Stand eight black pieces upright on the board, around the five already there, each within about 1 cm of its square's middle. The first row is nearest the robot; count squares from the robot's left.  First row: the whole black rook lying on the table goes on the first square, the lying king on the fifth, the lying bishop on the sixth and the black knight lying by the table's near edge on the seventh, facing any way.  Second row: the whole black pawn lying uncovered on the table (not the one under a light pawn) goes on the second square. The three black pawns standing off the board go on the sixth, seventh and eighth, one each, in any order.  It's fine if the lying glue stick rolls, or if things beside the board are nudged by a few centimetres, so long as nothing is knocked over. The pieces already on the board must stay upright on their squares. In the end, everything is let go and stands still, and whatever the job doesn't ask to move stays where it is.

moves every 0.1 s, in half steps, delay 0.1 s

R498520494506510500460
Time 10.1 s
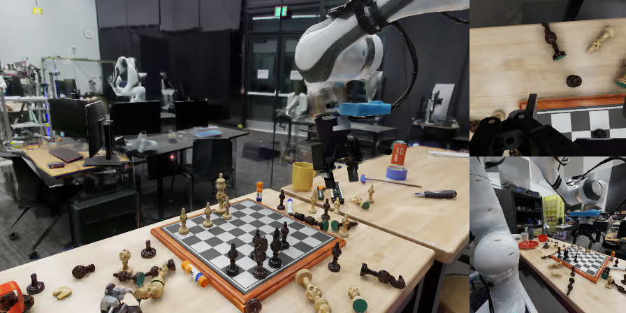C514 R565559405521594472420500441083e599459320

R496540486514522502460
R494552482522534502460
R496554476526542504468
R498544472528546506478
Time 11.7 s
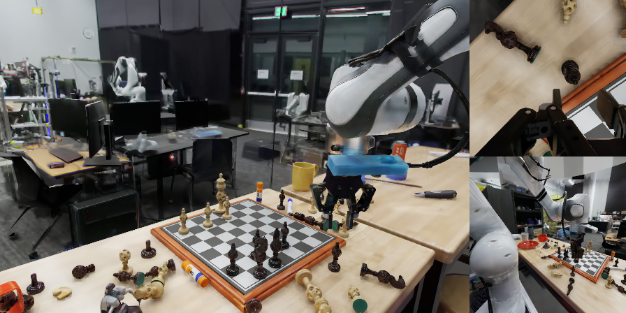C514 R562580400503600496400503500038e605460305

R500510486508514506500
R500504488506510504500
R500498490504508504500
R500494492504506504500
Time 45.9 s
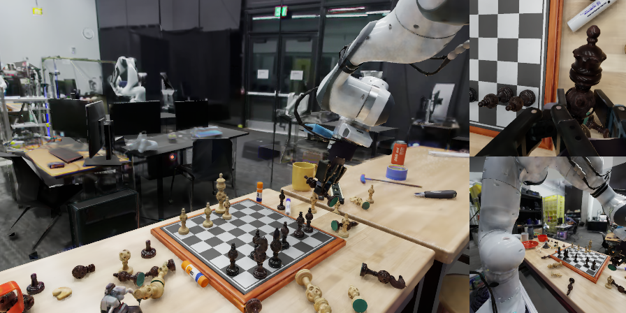C514 R567579454461592499567529568030e585466348

R490454428538482546490
R488458426538484544490
R486462424540486544490
R486468422540486542490
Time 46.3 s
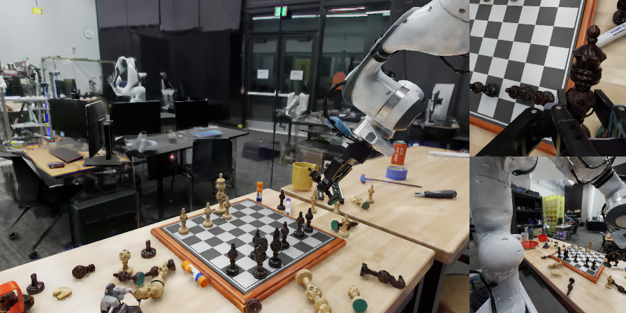C514 R565573447441580508553531579030e595462339

R486472422542488542490
R484478420542490540490
R482480420542492540490
R478484418542494538490
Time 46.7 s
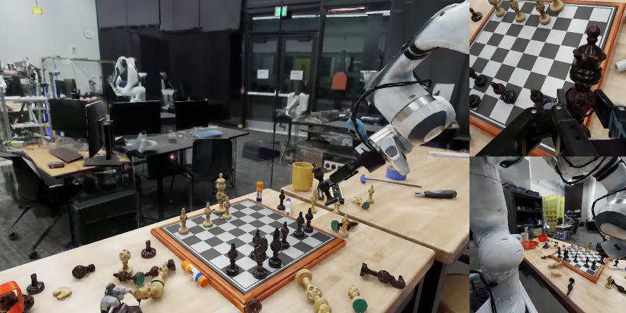C514 R562570439424563517541525588030e604460330

R474484416544494538490
R466484412544494538490
R462486410544494540490
R456490406544496538490
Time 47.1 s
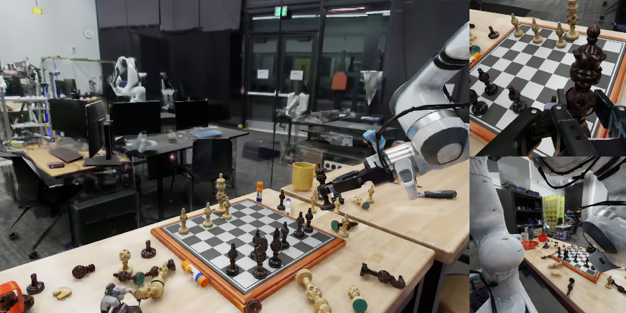C514 R559569430414544526534512593030e610460325

R452494406544498538490
R442506408532500528490
R434518412520502518490
R430524416512502512490
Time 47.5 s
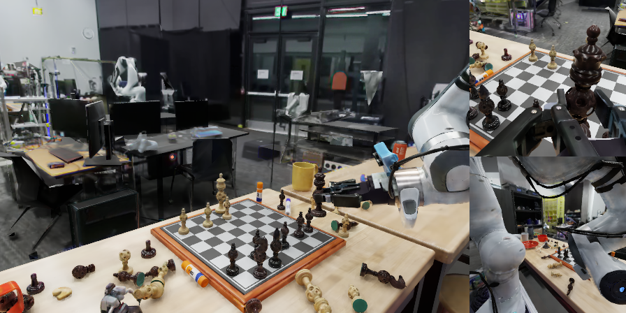C514 R552569419408523531532499595030e614461323

R436540430508500508490
R446550442
R460560456
R476560466
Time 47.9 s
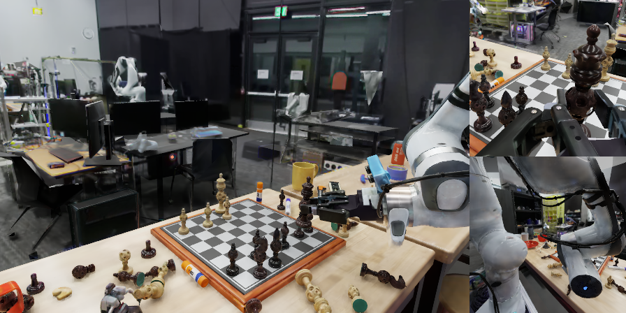C514 R542572411407515532532496595030e612461326

R484562474
R490558478
R494552482
R496548484496500494490
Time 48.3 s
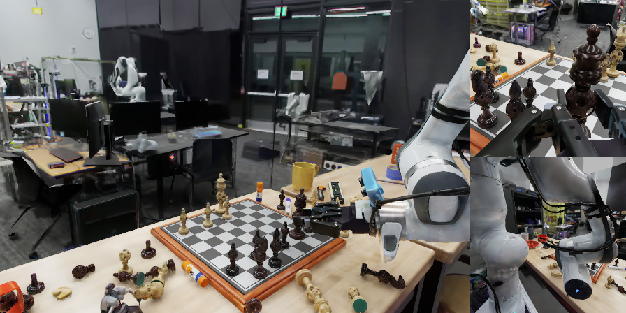C514 R539578409407515532532496595030e604461333

R498540486496500494490
R498534488
R498532490
R496532488
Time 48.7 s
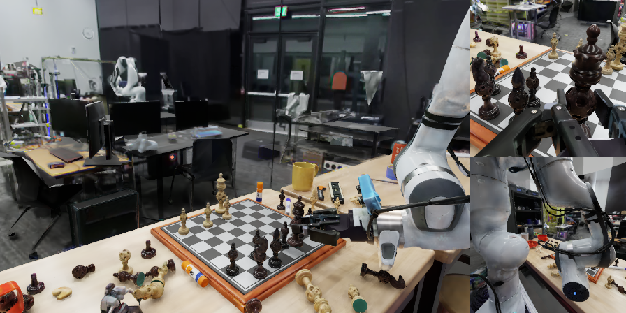C514 R538582408407516532532496595030e597462338

R496532488
R498528486
R498524488
R498518488
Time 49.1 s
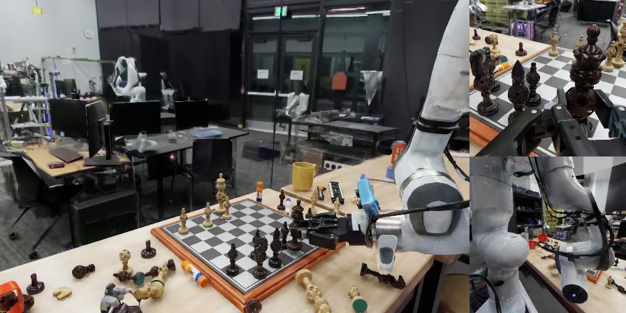C514 R537584408407516532532496595030e593463340

R498514488
R498512488
R498512488
R498512488
R500510488
